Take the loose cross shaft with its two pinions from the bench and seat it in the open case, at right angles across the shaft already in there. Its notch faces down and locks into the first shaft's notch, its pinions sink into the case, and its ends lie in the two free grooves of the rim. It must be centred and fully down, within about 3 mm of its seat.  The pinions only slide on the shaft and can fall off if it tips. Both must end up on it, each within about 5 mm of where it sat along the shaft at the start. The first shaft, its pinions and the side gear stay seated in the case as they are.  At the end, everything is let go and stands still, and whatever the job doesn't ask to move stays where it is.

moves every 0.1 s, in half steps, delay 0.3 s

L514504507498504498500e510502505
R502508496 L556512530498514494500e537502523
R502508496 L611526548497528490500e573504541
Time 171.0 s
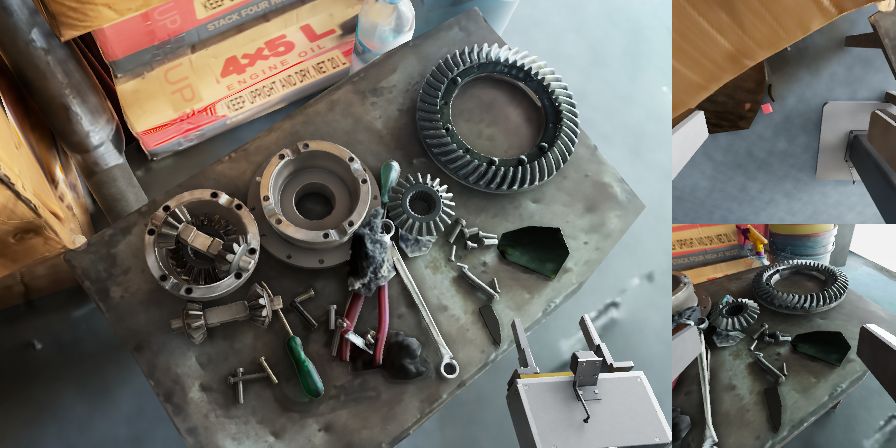C570 R577690290492536593600503508080e599666140 L369661295500600501600500506080e339640251

R500506498 L662534561495540486500e608502556
R500504498 L704538564493550485500e640494562
R502504498 L733534556497558490500e662482561
L750524543501562492500e677468552
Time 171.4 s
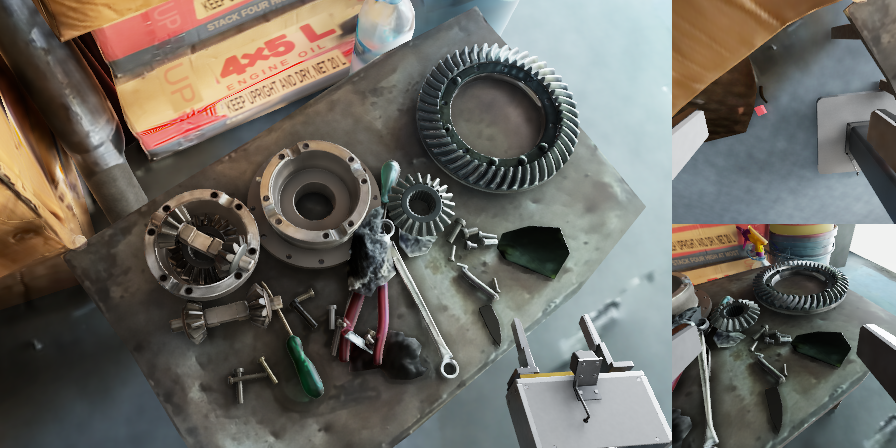C570 R577690290492536593600503508080e599666140 L383666301504600497600496492080e348640255

L751514528504566496500e682456541
L740504511508564501500e679446525
L713494499512558503500e662442509
L677486494514552505500e637444498
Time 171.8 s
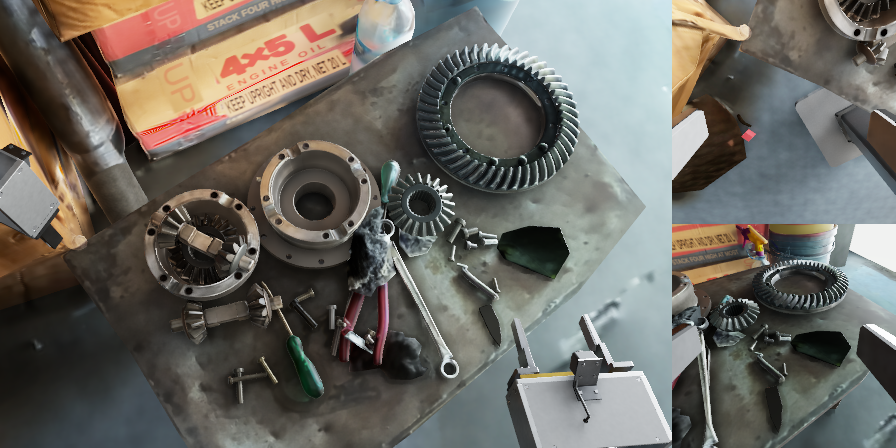C570 R577691290492536593600503508080e599666140 L435675311507599491583489446080e383636266

L631484493512540505500e605452493
L581486494508522503500e563468492
L530488502504508500500e531492492
L507492509e521512487
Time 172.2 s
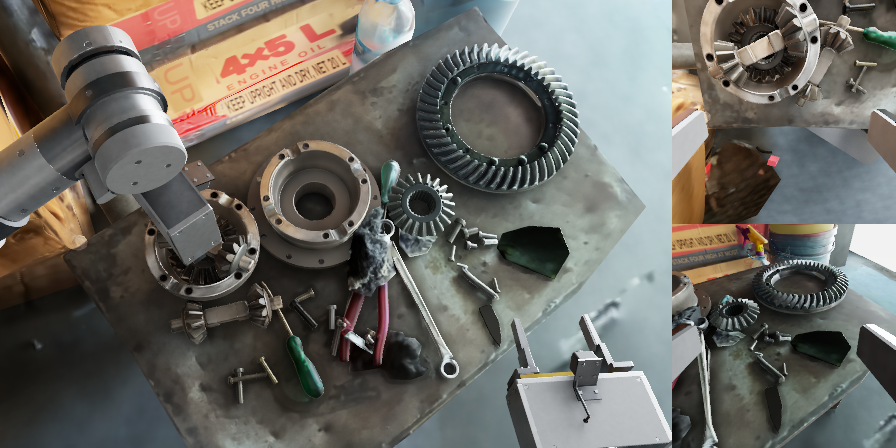C570 R577691290492536593600503508080e599666140 L467675310502600496560496420080e408627268

L504496506e521520485
L504496506e521520485
L504496504e521520485
L504496504e521520485
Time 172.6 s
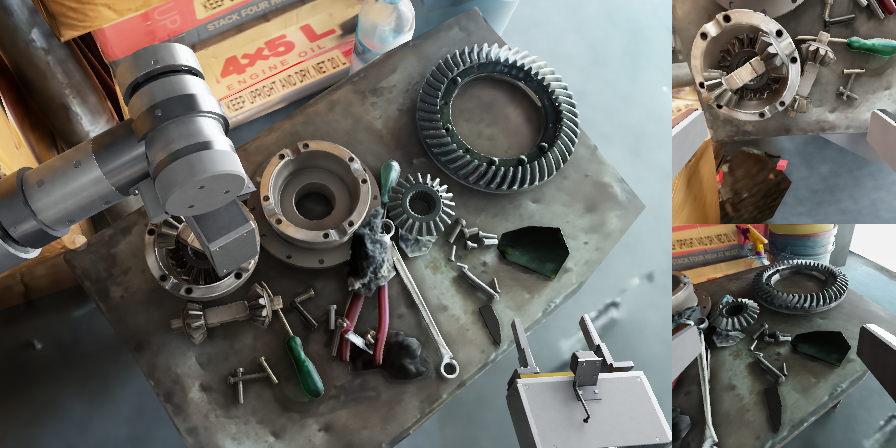C570 R577691290492536593600503508080e599666140 L474674309500600498555498416080e413621269

L504498504e521520485
Le521520485
Le519522485
Le519524485
Le519524485
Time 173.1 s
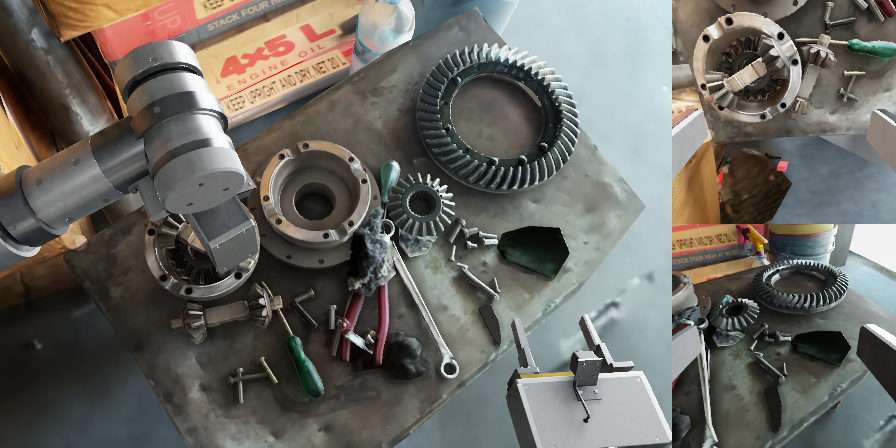C570 R577691290492536593600503508080e599666140 L474674310500600498555498416080e413622268

L500518494500506500500e498518494
L499562480500520500500e500558478
L501610458500534500500e497602458
L502634438498540500500e498622440
L503624430496536500500e498612436
L504586444496524500500e499576452
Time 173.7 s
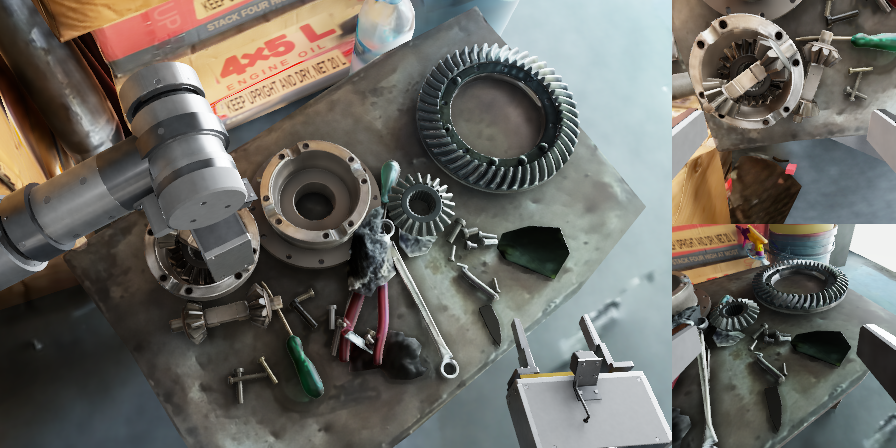C570 R577691290492536593600503508080e599666140 L474684308500600500542500409080e412630264

L502538472498510500500e500534478
L501510492
hold
hold
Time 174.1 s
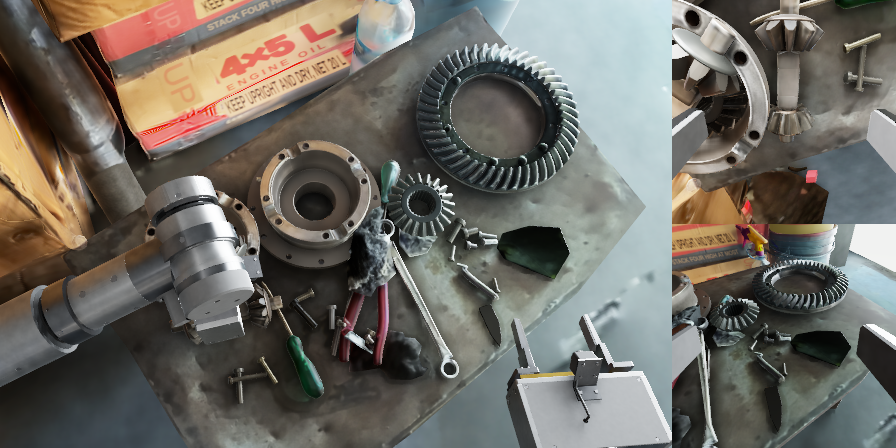C570 R577691290492536593600503508080e599666140 L474701298500600498525498403080e412646256

hold
L500504500500500500460
L500508500500500500460
L500512500500500500460
L498514500500498500462
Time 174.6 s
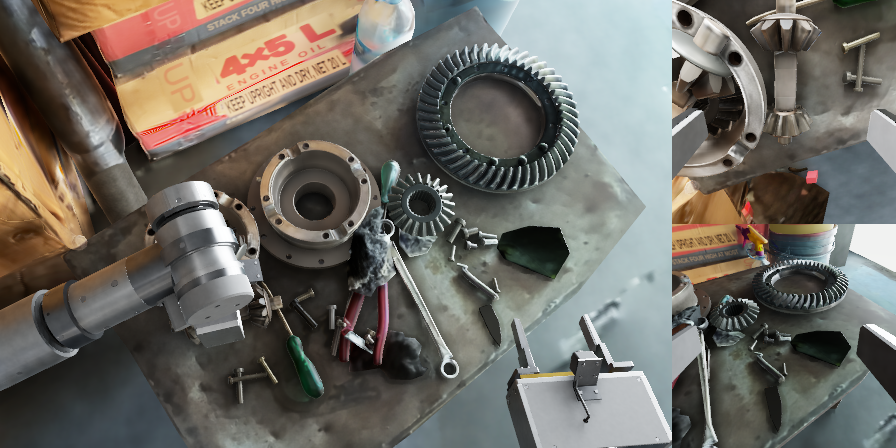C570 R577691290492536593600503508080e599666140 L474702297500600498525498403061e412647255

L498518500500498500475
L498524500500500500493
L498524498
L498522498
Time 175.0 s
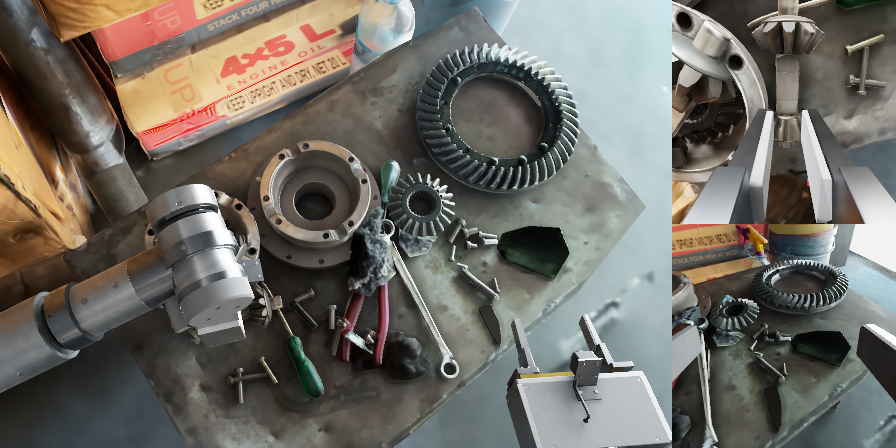C570 R577691290492536593600503508080e599666140 L475704298501600499525499403006e412648255

L500518500
L498516500
L498512498
L500510498
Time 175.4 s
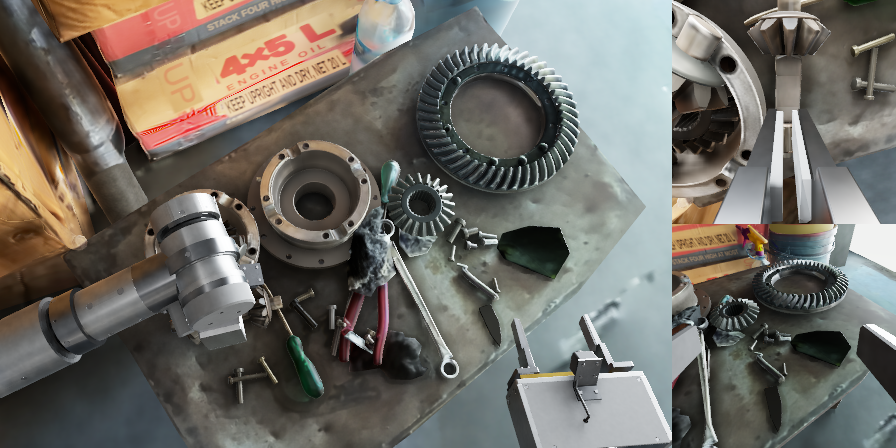C570 R577691290492536593600503508080e599666140 L474708298501600499525499403004e411649254

L500516500
L500522500
L500516498
L498514498
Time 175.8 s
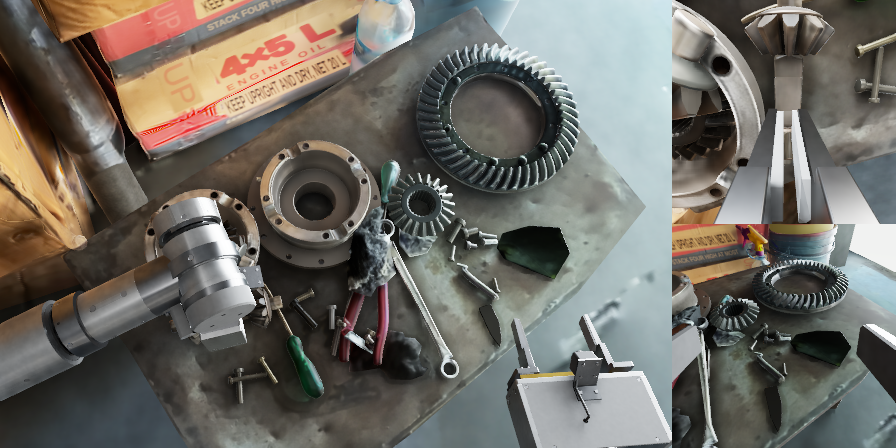C570 R577691290492536593600503508080e599666140 L474711298501600499525499403004e411650253

L500516500
L500516500
L500514500
L500514500
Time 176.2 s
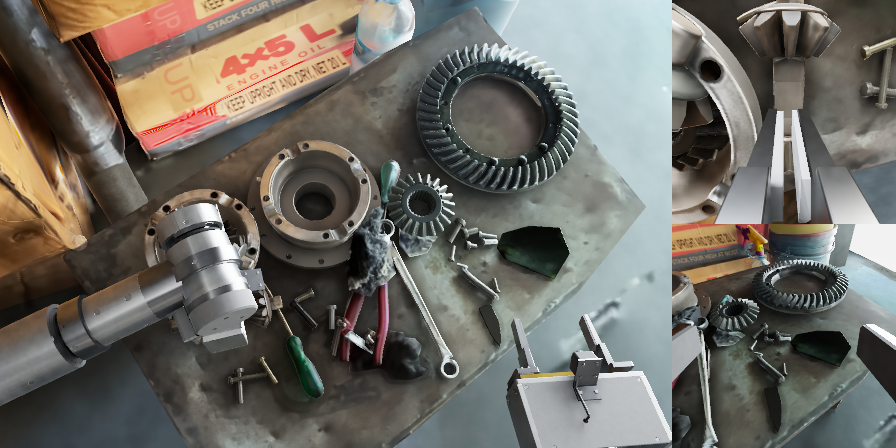C570 R577691290492536593600503508080e599666140 L474714298501600499525499403004e411651253

L498512498
L498510498
L500510500
L500510500
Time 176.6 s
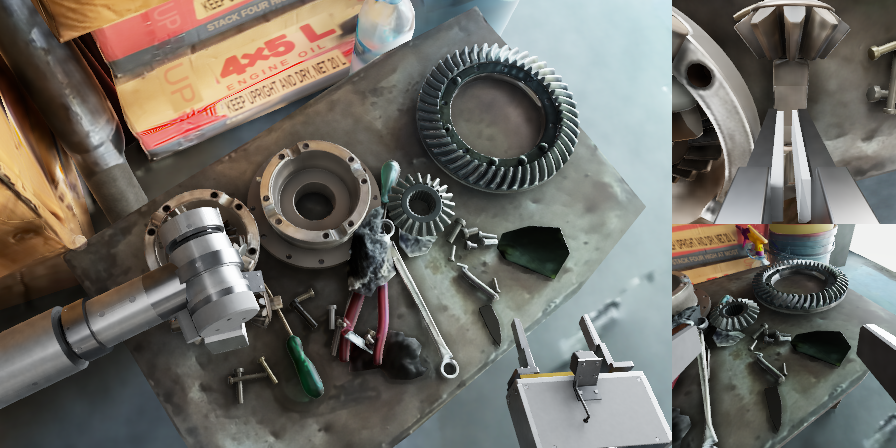C570 R577691290492536593600503508080e599666140 L474717298501600499525499403004e411651252

L500510500
L500508500
L500506500e507508490
L500506500e507508490
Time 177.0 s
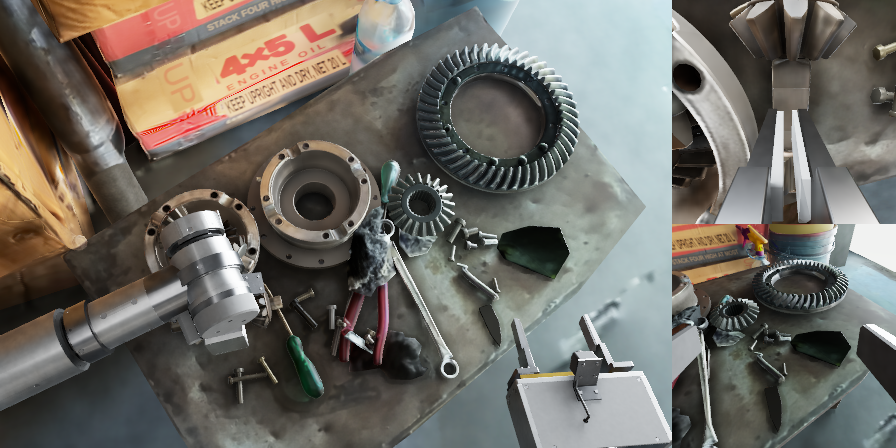C570 R577691290492536593600503508080e599666140 L474719298501600499525499403004e411652252

L502506496
L500506498
L500506498
L500506498
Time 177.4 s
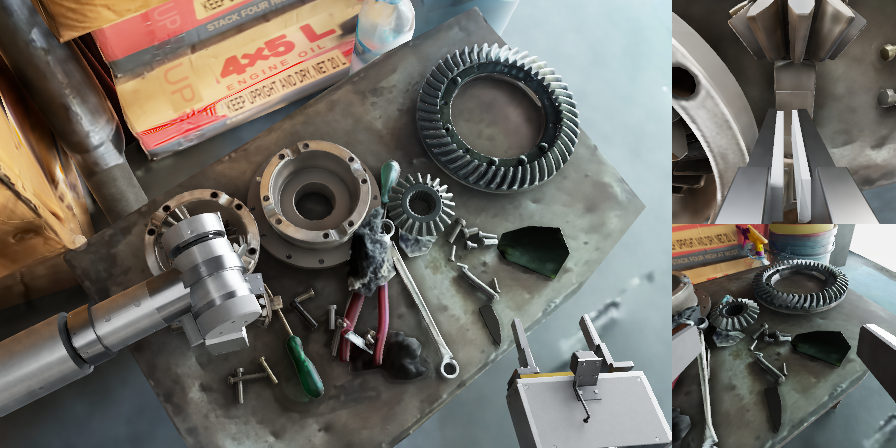C570 R577691290492536593600503508080e599666140 L474720298501600499525499403004e412653251

L500504500
L500504500
L500506500
L500506500
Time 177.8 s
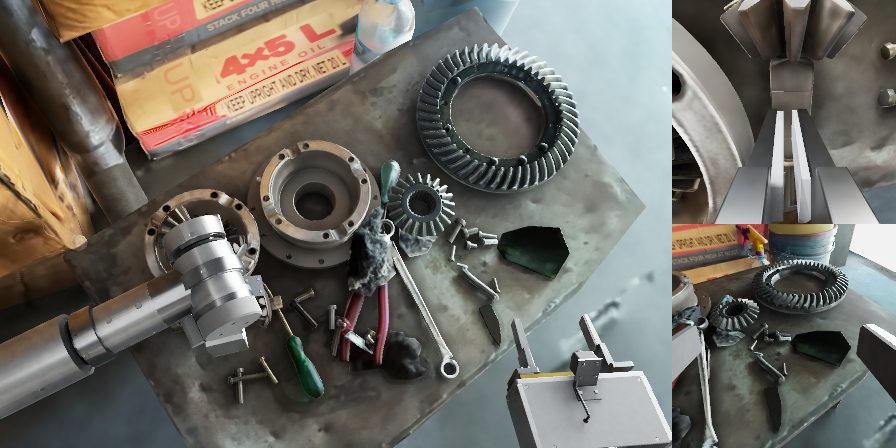C570 R577691290492536593600503508080e599666140 L474721298500600499525499403004e412653250

L500506500
L500506500
L500504498
hold
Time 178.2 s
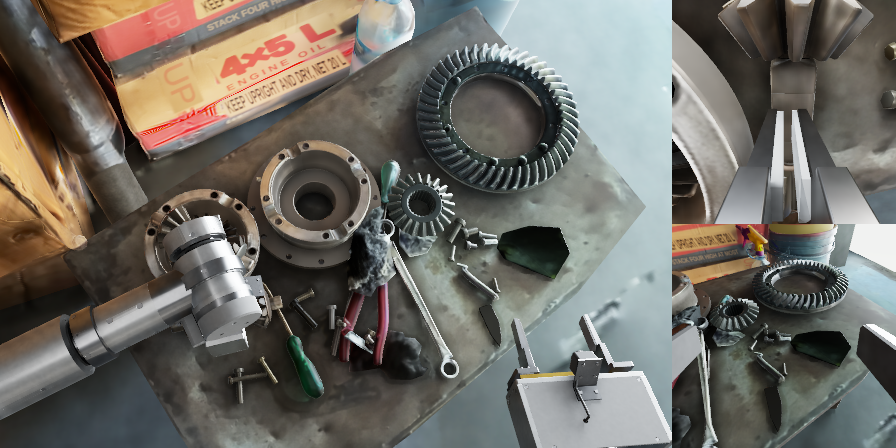C570 R577691290492536593600503508080e599666140 L474722298500600499525499403004e412653250

hold
hold
hold
hold
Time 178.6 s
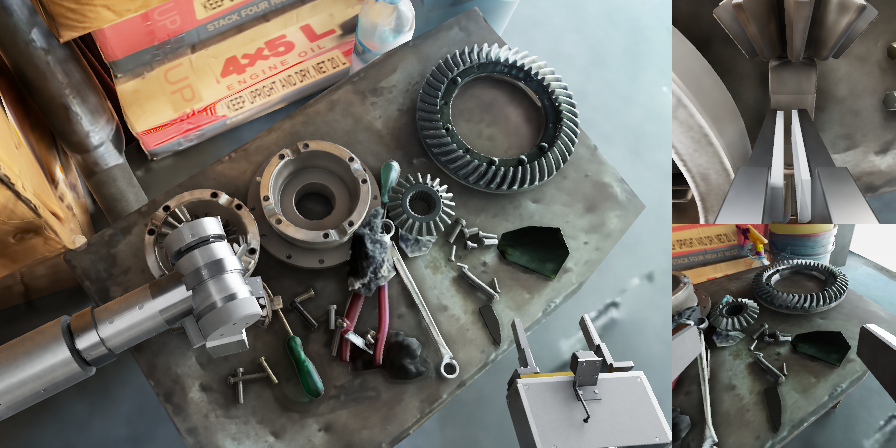C570 R577691290492536593600503508080e599666140 L474723298500600499525499403004e412654250

L500502500
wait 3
L500506500
L500508500
L500506500
L500504500
L500504498
L500504494
L503502492
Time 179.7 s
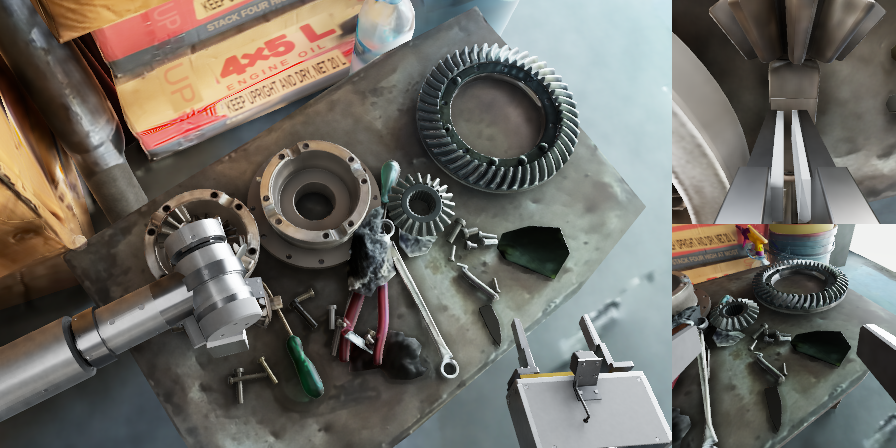C570 R577691290492536593600503508080e599666140 L474724298501600499525499403004e412654250

L503502492
L503502492
L500502494
L500500494
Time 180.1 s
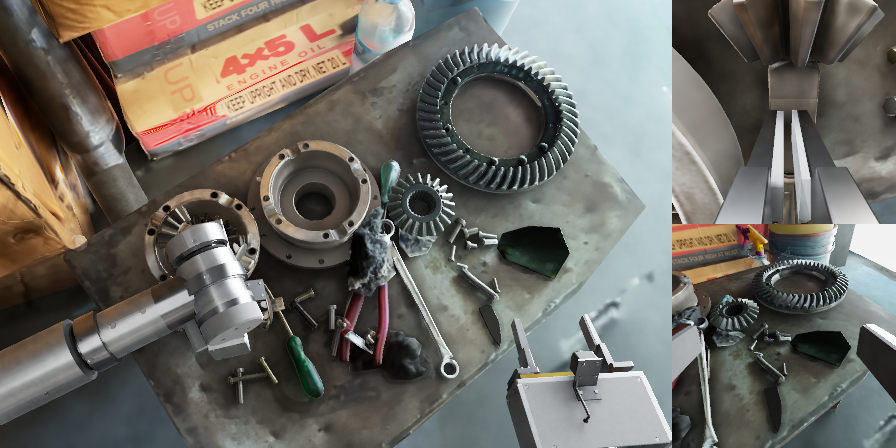C570 R577691290492536593600503508080e599666140 L475724297501600499525499403004e412654249

L500502496
L500502496
L502502496
L502502494
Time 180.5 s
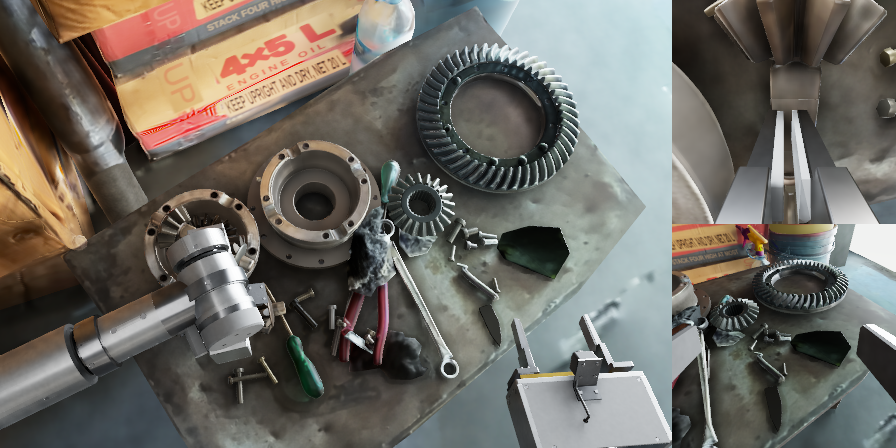C570 R577691290492536593600503508080e599666140 L475724296501600500525499403004e412655249

L502500494
L500502494
L500502494e507508488
L500502494e507508488
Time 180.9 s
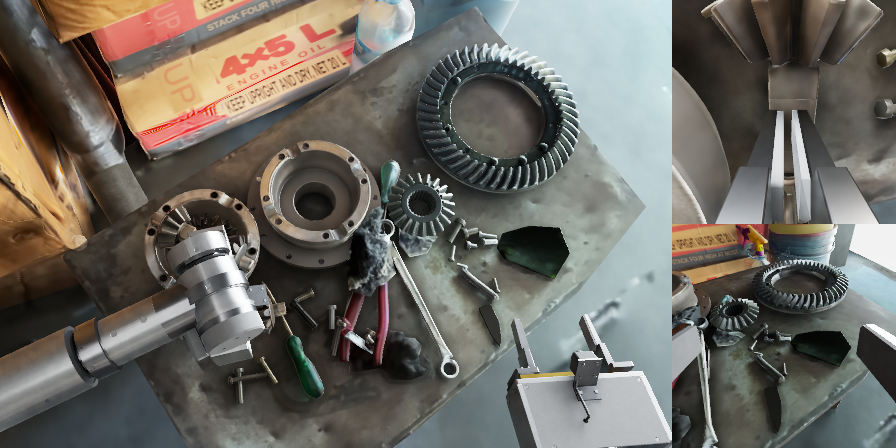C570 R577691290492536593600503508080e599666140 L476724295501600500525499403004e412656248

L503502492
L502502494
L502502494
hold
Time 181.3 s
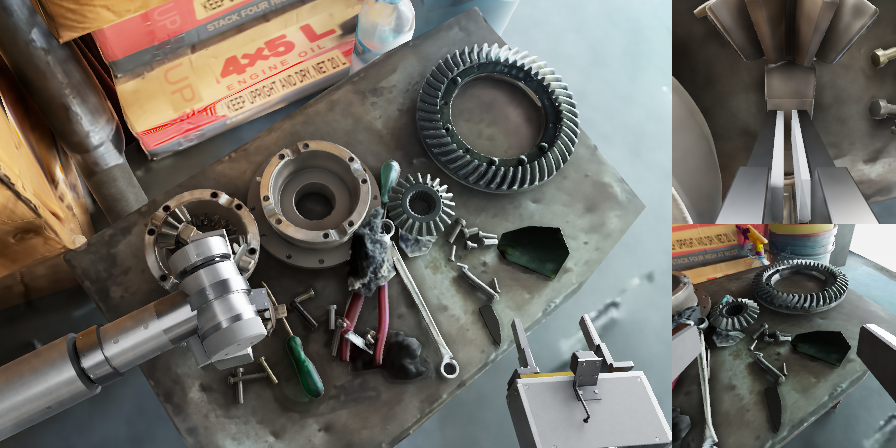C570 R577691290492536593600503508080e599666140 L476724295501600500525500403004e413657247

hold
hold
hold
L500500500
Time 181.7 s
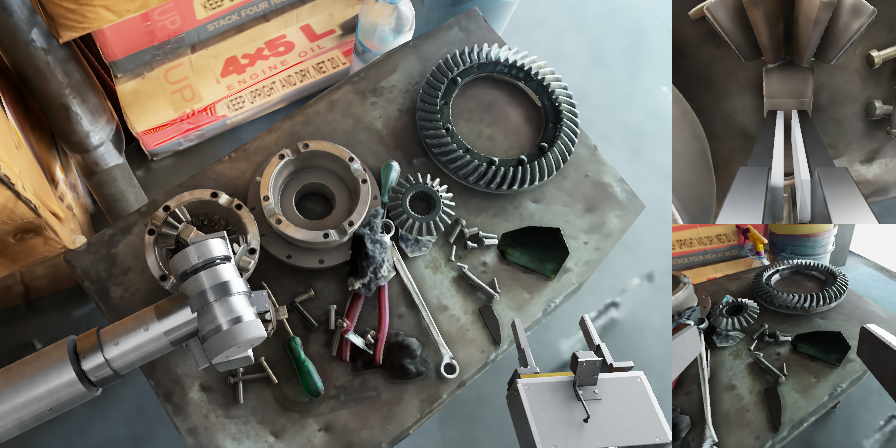C570 R577691290492536593600503508080e599666140 L476724294501600500525499403004e413657247

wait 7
L500496500500500500505
L500490500500498500505
L500492502500498500528
L500498504500500500526
L500500504500500500509
hold
hold
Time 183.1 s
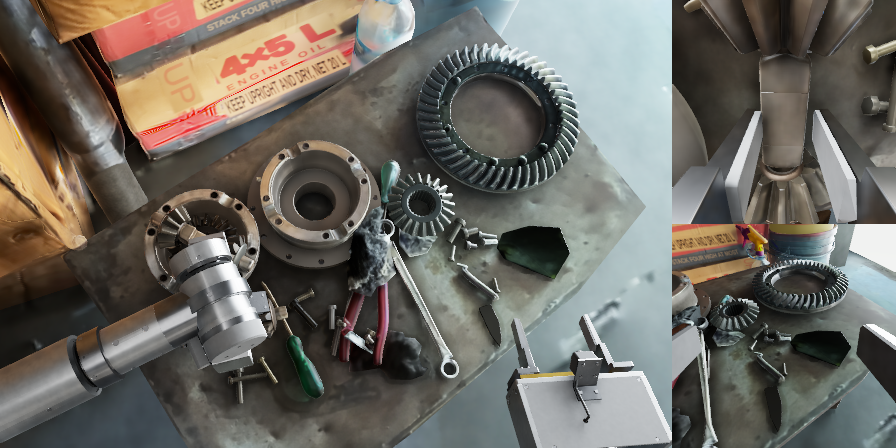C570 R577691290492536593600503508080e599666140 L475724293501600499525499403034e413657247

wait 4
L500502502
L502502502
L504502502
L504502502
L502504502
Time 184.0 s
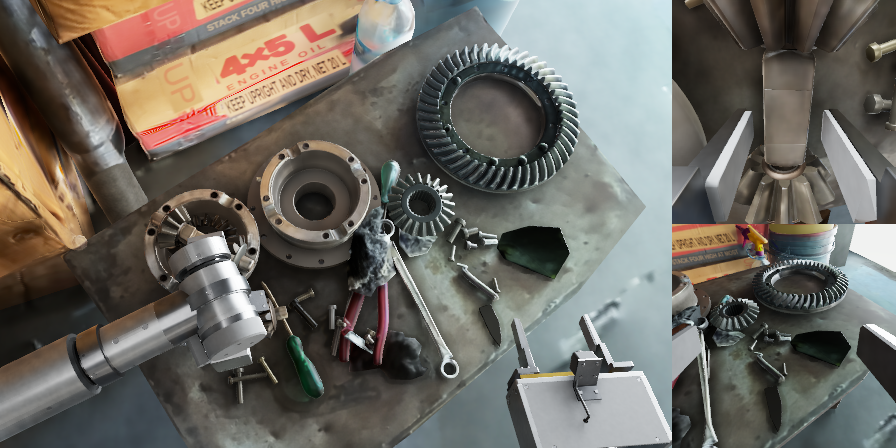C570 R577691290492536593600503508080e599666140 L475725294500600499526499403034e413657247

L500504500
L500504500
L500506500
L502506500
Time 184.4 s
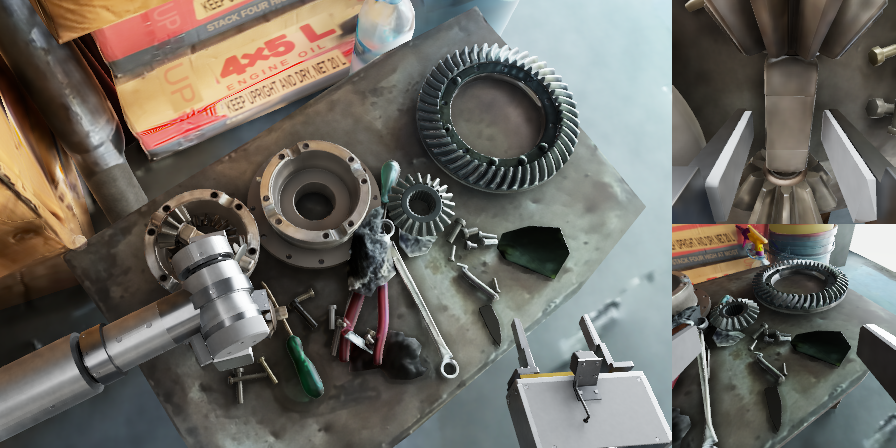C570 R577691290492536593600503508080e599666140 L475725294500600499526499403034e413656247

L500504500
hold
hold
hold
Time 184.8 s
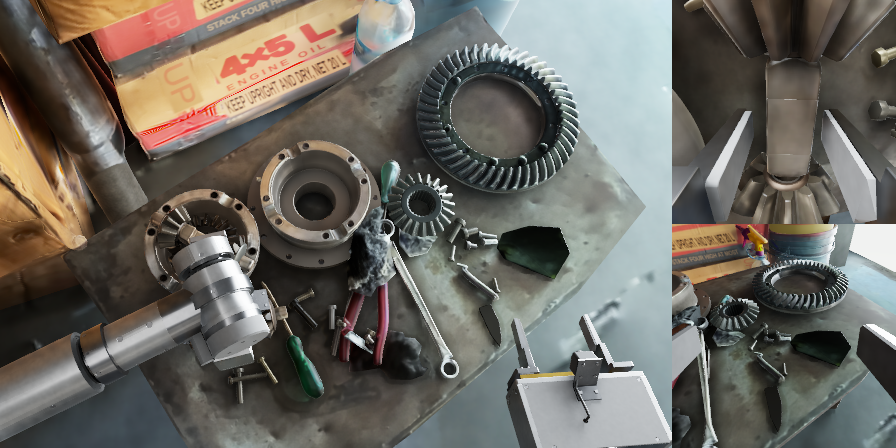C570 R577691290492536593600503508080e599666140 L476726294500600499526499403034e413656247

hold
L500500500500500500466
L502500500500500500466
L500500500500500500478
L500500500500500500478
L500502500500500500478
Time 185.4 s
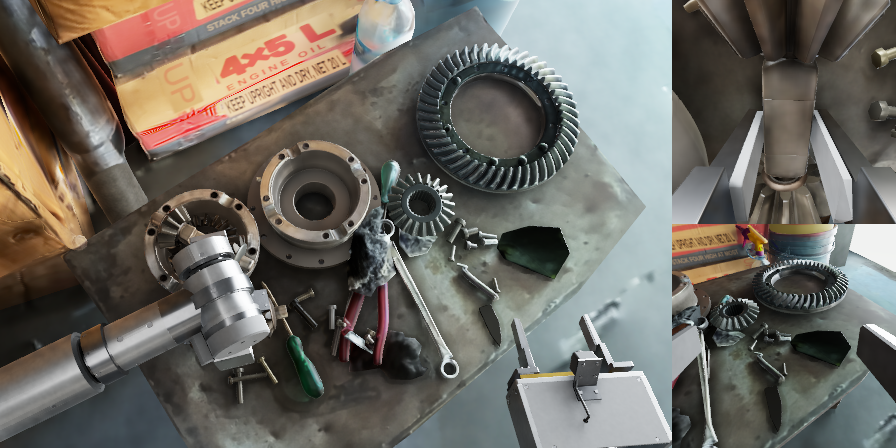C570 R577691290492536593600503508080e599666140 L476726294500600499526499403023e413656247

L502494498
L504486494
L502472496
L500462498
L502444502
L502432502
L504420504
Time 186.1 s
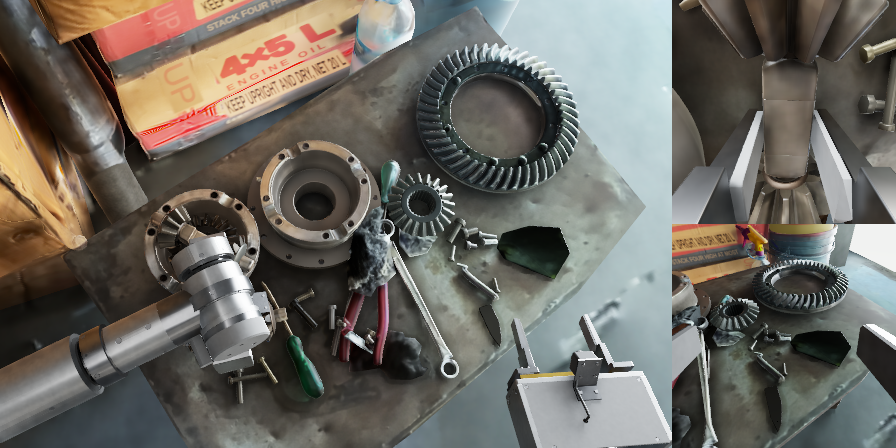C570 R577691290492536593600503508080e599666140 L476723293500600498526498403023e414656247

L504414504
L501414512502490498490
L497416520502480498490
L492426532502472500490
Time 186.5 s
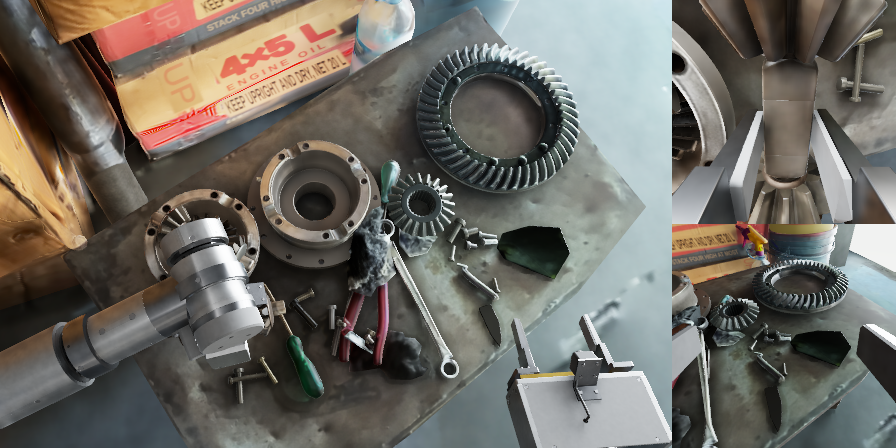C570 R577691290492536593600503508080e599666140 L475709293500600498526498403022e414652250

L489434541502466500490
L485446545502464500490
L485456545502464500490
L490476525500480500490
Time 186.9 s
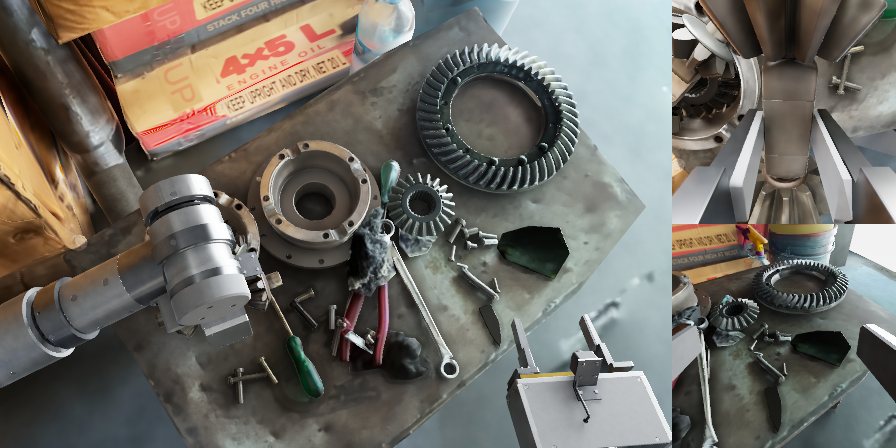C570 R577691290492536593600503508080e599666140 L474692298500600498545498411022e413644257

L497490510
hold
hold
hold
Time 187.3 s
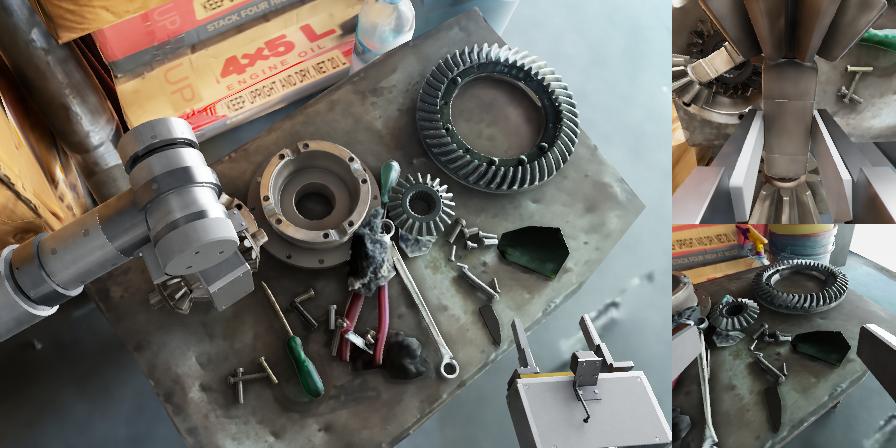C570 R577691290492536593600503508080e599666140 L472687303500600498559498419022e413638261

hold
L499510508500492500490e496498502
L494536532500472500490e491490509
L480562559500450500490e485480517
L465572574500438502490e481474521
L453568571500440502490e483472519
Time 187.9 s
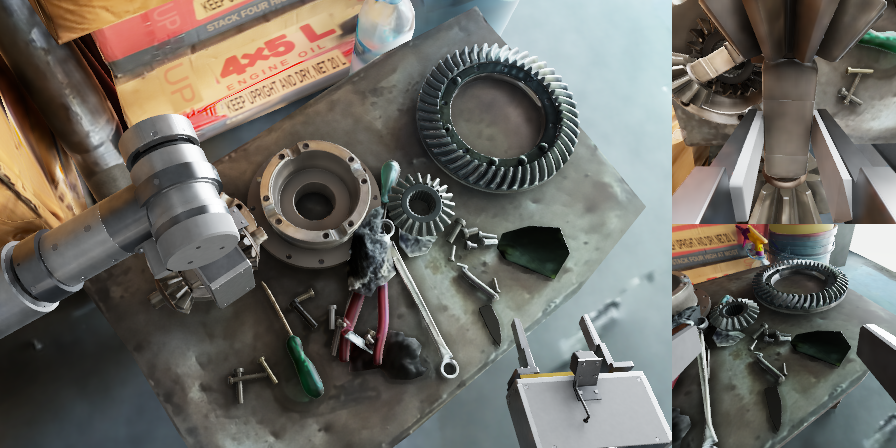C570 R577691290492536593600503508080e599666140 L472690306501600498566498425022e412636262

L462544551500460502490e489480513
L482516523500484502490e498490506
L494502504
L500498500
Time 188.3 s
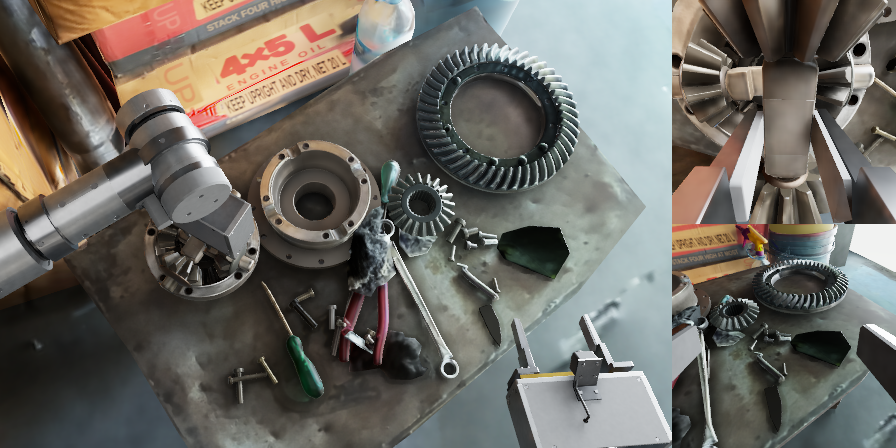C570 R577691290492536593600503508080e599666140 L466702318501600499589498454022e409633265

hold
hold
L502506500
L502510502
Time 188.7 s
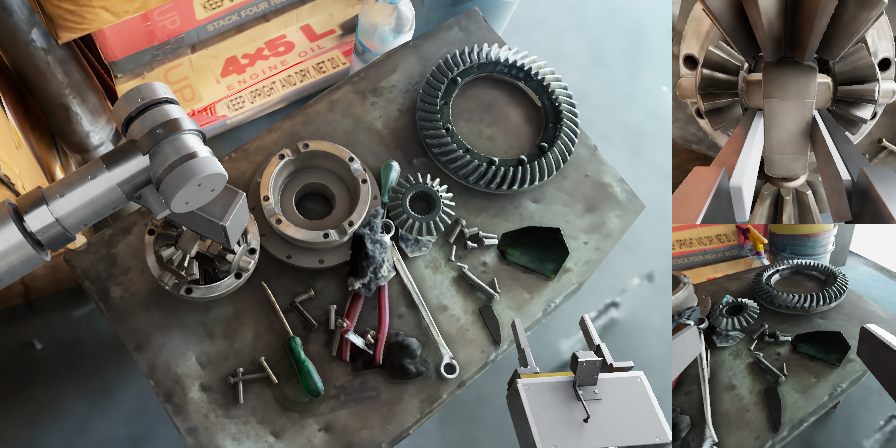C570 R577691290492536593600503508080e599666140 L465703320501600499590499457022e409632266

L502510500
L502508500
L502510500
L500508500
L500508500
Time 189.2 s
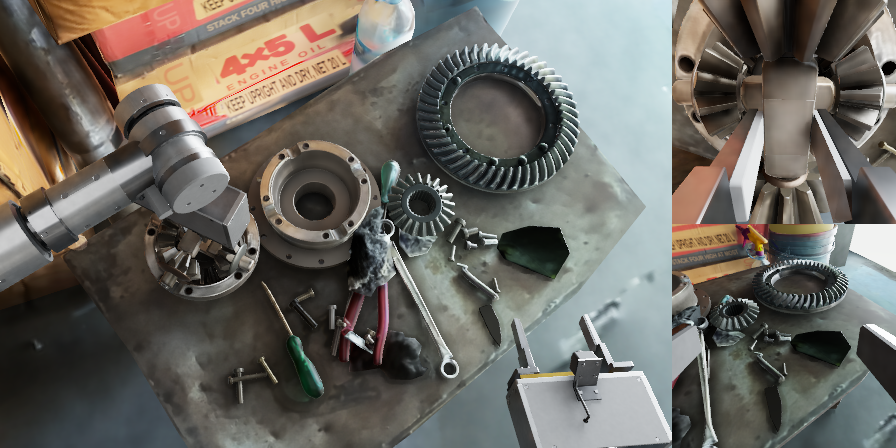C570 R577691290492536593600503508080e599666140 L465705320501600498591499458022e409632265

L502506500
L500506498
L500506500
L500504500
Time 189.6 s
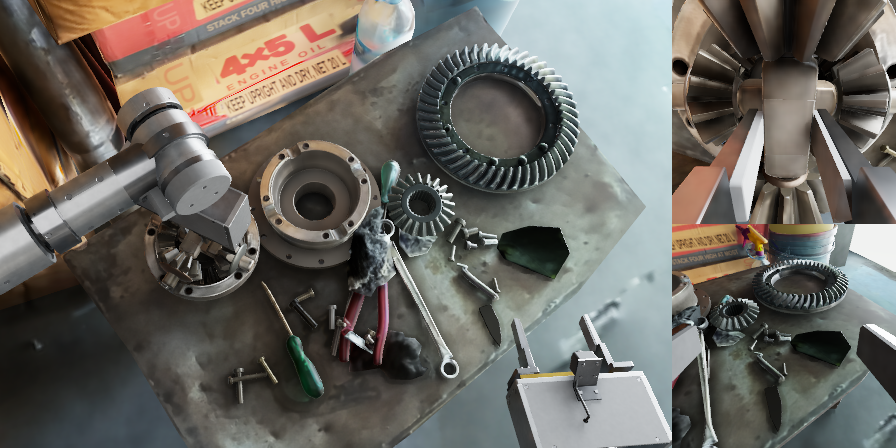C570 R577691290492536593600503508080e599666140 L465707320501600498591499458022e410632265

L500504500
L500504500
L500506500
L500506498
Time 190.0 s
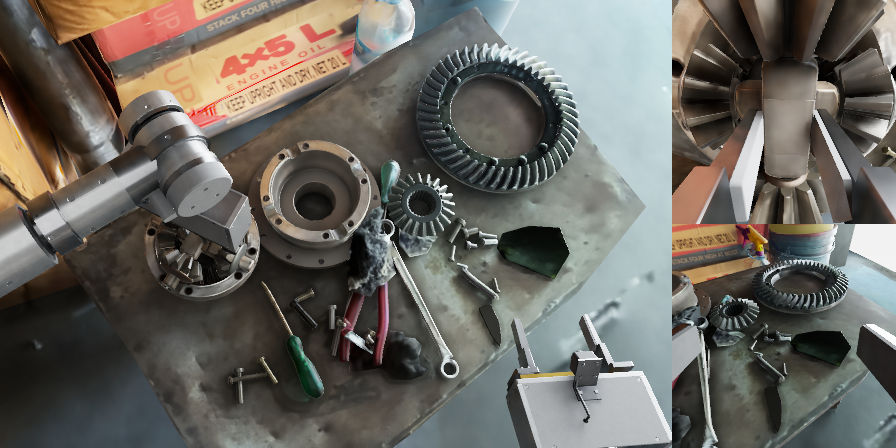C570 R577691290492536593600503508080e599666140 L465708320501600498591499458022e410632265

L500506498
L500504500
L500504500
L500506500
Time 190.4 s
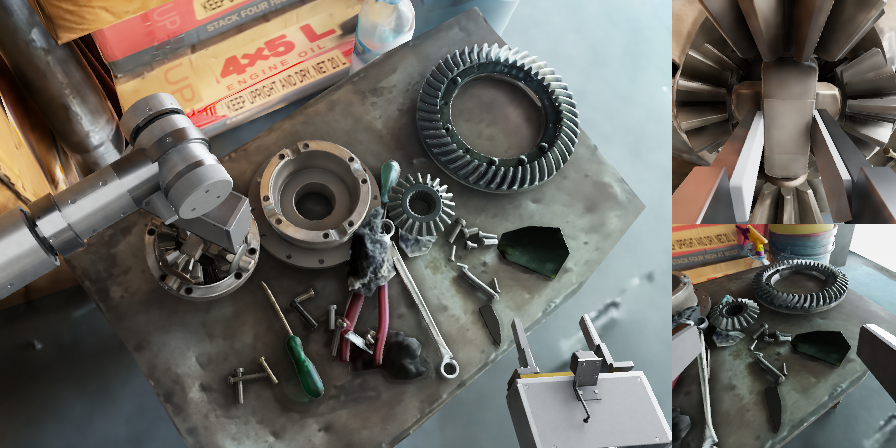C570 R577691290492536593600503508080e599666140 L465709320501600498591499458022e410633265

L500506500
hold
hold
hold
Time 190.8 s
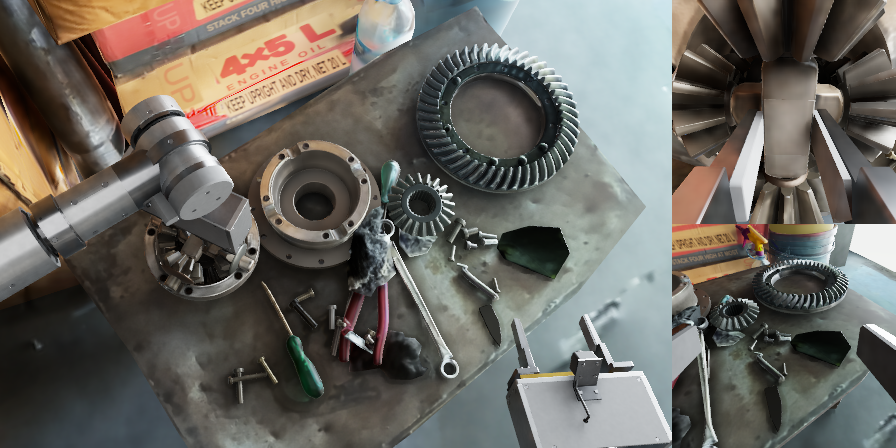C570 R577691290492536593600503508080e599666140 L465710320501600498591499458022e410633265

hold
L500502500500502500490
L500504500
L502504500
hold
L500504500
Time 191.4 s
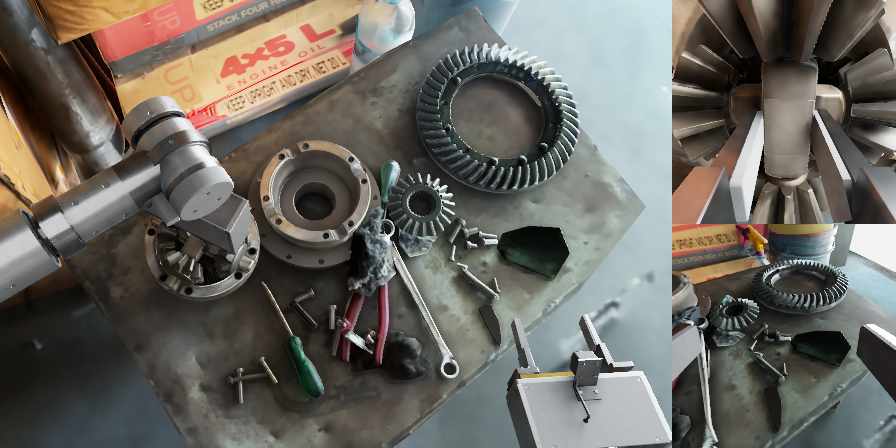C570 R577691290492536593600503508080e599666140 L465710320501600498590499457022e410633265

L500504500
L500504500
hold
L500504500
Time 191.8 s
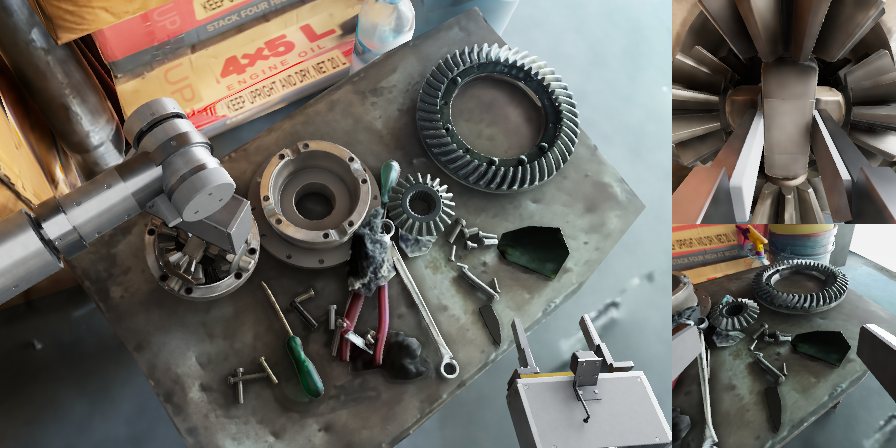C570 R577691290492536593600503508080e599666140 L465711320501600498590499457022e410633264

L500506500
L500506500
hold
hold
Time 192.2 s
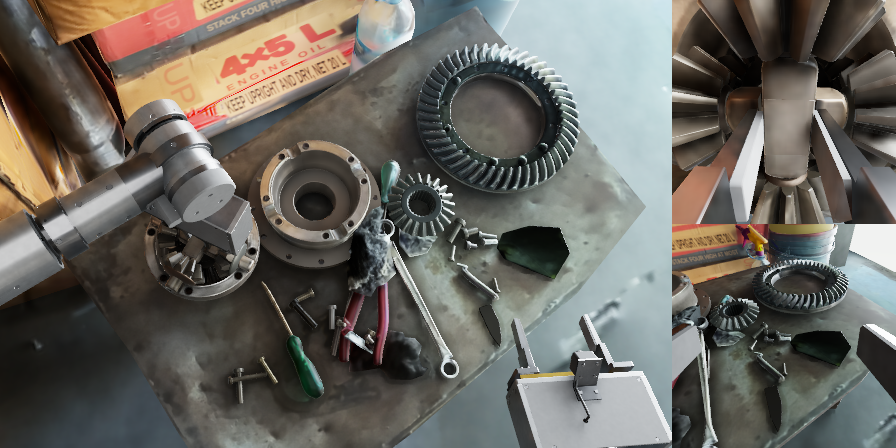C570 R577691290492536593600503508080e599666140 L465712320501600498590499457022e411633264

hold
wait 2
L500500500500502500514
L500500500500502500510
L500500500500500500505
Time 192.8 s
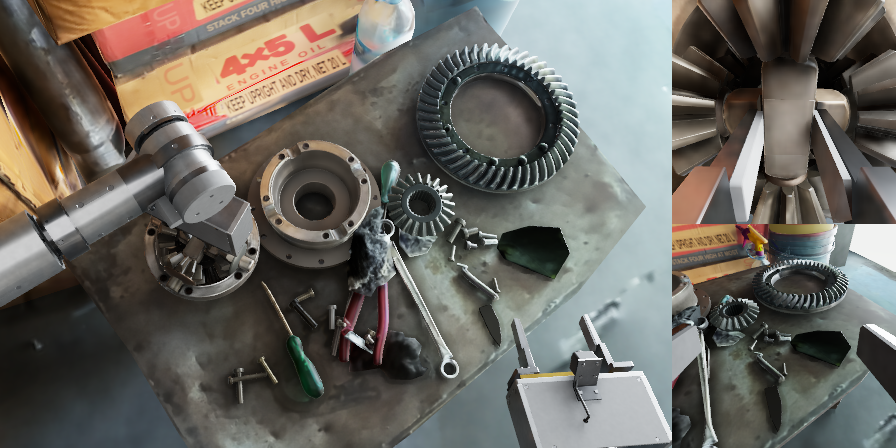C570 R577691290492536593600503508080e599666140 L465712320501600498590499457022e411633264

hold
hold
hold
hold
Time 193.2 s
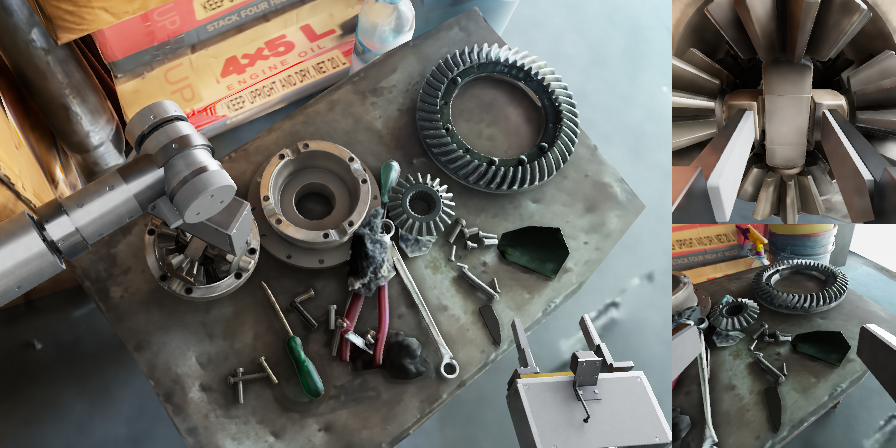C570 R577691290492536593600503508080e599666140 L465712320501600499590499457033e411633264

L500486500
L500472500
L500446502
L500424502
L505406510502500498537
L509396519502500500537
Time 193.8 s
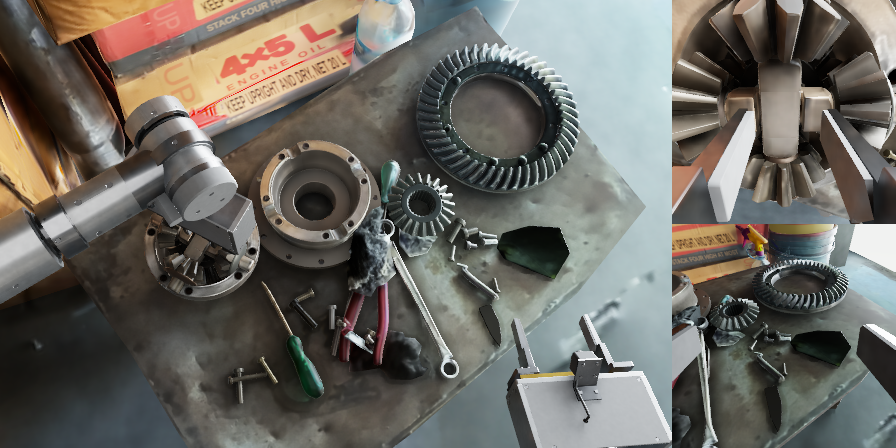C570 R577691290492536593600503508080e599666140 L466708320501600499590499456032e411632265

L512406525502500500529
L516420527502500498510
L509456519
L499482512
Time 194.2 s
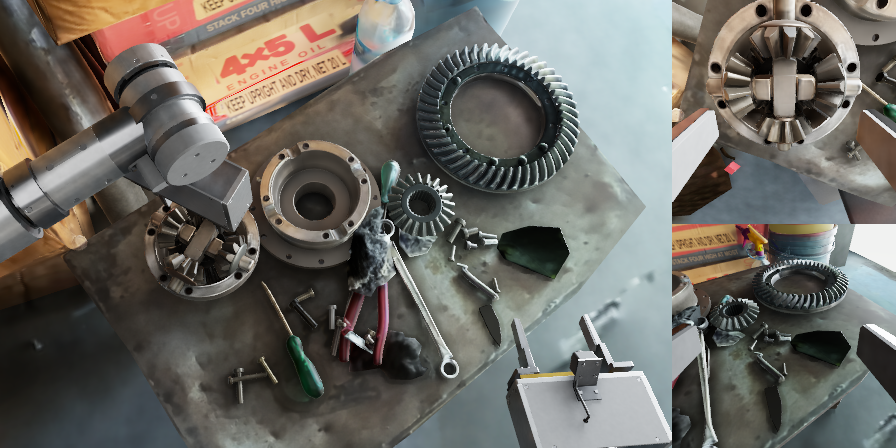C570 R577691290492536593600503508080e599666140 L467687323501600500590499456076e411623269

hold
hold
hold
hold
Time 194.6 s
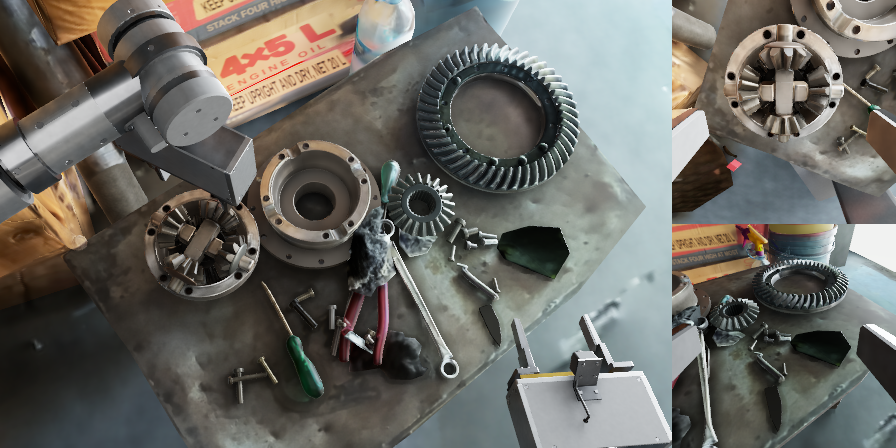C570 R577691290492536593600503508080e599666140 L468681325501600500590499456079e412615271

hold
hold
hold
hold
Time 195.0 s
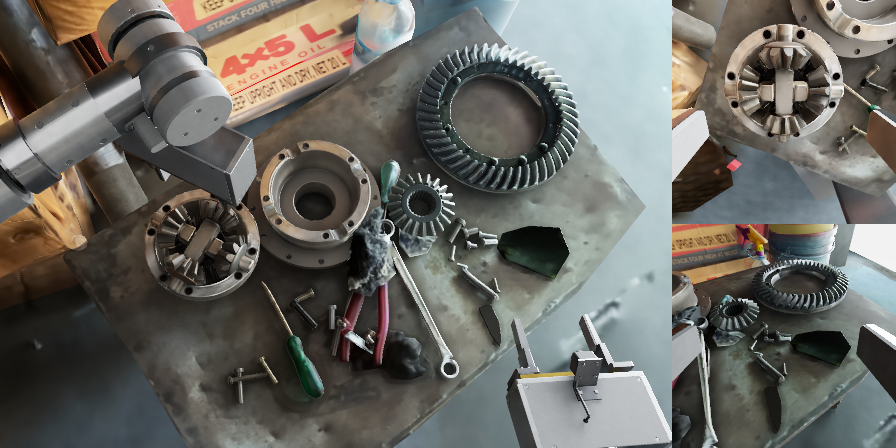C570 R577691290492536593600503508080e599666140 L468681325501600500590499456079e412615271

hold
hold
hold
hold
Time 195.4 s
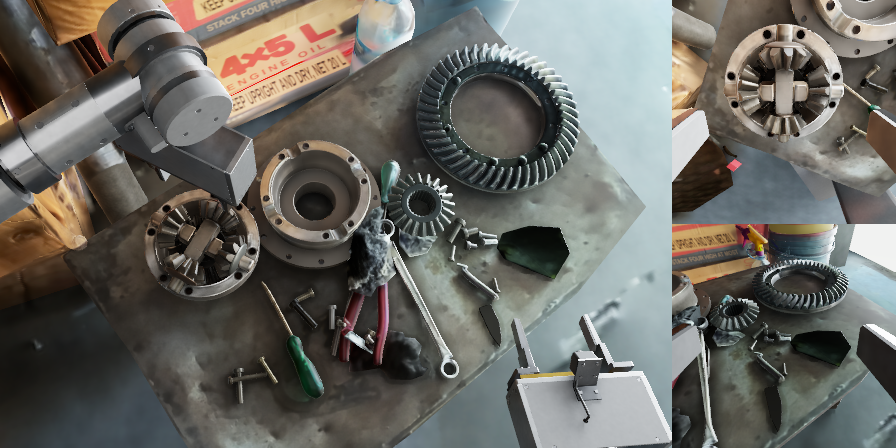C570 R577691290492536593600503508080e599666140 L468681325501600500590499456079e412615271

hold
hold
hold
hold
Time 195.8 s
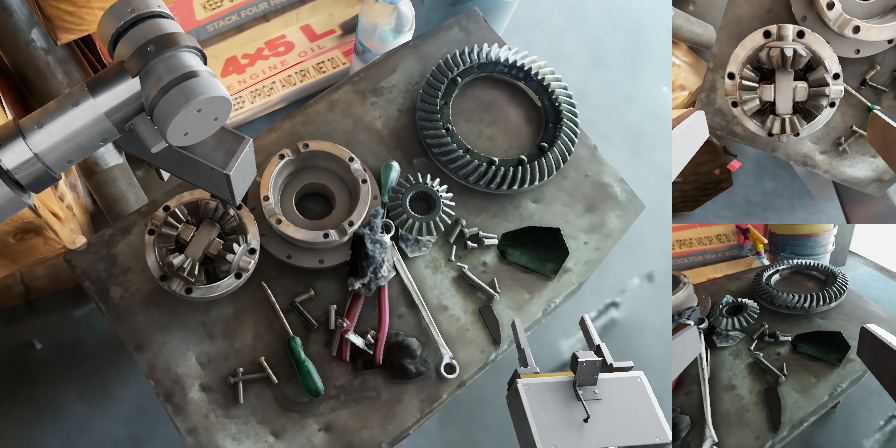C570 R577691290492536593600503508080e599666140 L468681325501600500590499456079e412615271

done
